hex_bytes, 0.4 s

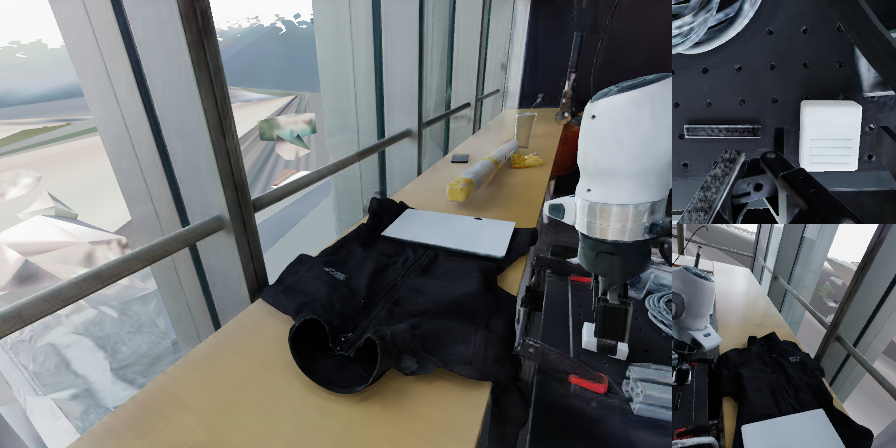R 361 381 371, 11 99 -9, -55 -2 -83, 68. Camera 418, -4 41 91, 100 9 0

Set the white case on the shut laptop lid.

7FD802806800800800470
